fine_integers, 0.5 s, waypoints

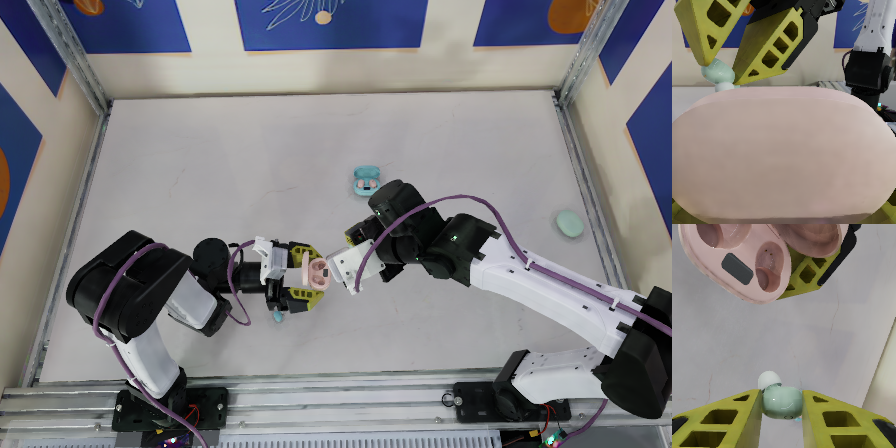R 231 -31 186, 40 54 -74, 65 40 64, 20. L 193 35 139, -2 -100 0, -100 2 1, 58. Camera -179 -1 959, 51 0 -86, -2 -100 -2
23055,-3113,18582,12551,25271,10707,1980,19320,3457,13860,12019,-12126,11835,5808

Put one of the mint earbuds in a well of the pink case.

18446,-1331,21313,5898,26994,9892,1728,19320,3457,13876,12016,-12128,11839,4752
